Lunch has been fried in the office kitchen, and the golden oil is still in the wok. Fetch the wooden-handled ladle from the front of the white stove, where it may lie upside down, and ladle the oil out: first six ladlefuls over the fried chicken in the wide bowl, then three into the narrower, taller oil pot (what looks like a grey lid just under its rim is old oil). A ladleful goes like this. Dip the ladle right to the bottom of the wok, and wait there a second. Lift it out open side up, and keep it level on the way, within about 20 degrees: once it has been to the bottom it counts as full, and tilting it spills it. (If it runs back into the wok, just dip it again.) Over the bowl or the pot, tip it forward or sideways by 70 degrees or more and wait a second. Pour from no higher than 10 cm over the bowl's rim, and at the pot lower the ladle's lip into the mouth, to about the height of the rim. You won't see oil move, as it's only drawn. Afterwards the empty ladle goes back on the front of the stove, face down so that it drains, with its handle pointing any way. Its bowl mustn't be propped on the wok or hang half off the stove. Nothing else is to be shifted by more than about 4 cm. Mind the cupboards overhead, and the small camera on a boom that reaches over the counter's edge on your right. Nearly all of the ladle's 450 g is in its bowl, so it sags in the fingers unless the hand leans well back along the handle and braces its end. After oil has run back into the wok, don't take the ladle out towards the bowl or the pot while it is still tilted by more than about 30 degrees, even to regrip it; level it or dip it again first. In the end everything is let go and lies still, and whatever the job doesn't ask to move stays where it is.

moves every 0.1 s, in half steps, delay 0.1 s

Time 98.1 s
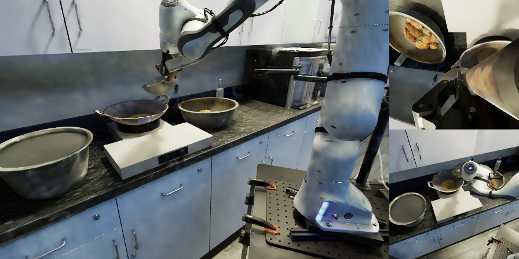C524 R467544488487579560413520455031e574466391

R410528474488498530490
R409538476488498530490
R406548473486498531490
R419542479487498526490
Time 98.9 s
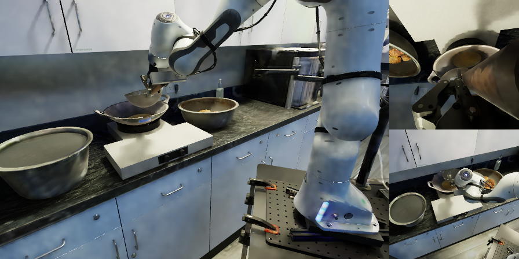C524 R450559480472581552411498455031e564470396

R458560495496498514490
R467552500499498512490
R472546503501496513490
R476538506501496511490
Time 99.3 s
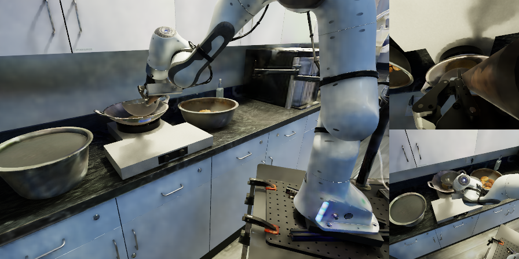C524 R446570479469581550411494455031e560473398

R480532505501496511490
R482518504502498509490
R484512504502498509490
R485508502500496506490
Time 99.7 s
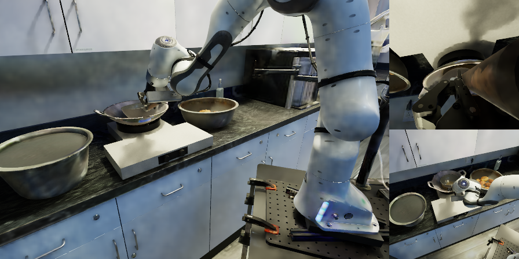C524 R445575479469581550411493455031e557475400

R485508502500496506490
R484508504502496507490
R484510504502496509490
R486514505502498507490
